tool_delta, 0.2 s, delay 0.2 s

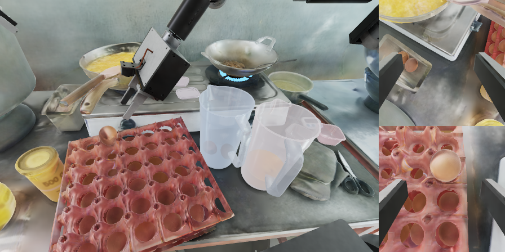R -136 235 328, -61 76 -23, -35 0 94, 51. L -388 99 439, 40 87 29, 59 0 -81, 51. Base. Head -18 42. Camera 462, 1 67 75, 100 -1 0

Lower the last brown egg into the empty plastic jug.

R506498532501501498499 L500500500500500500499 B500500500
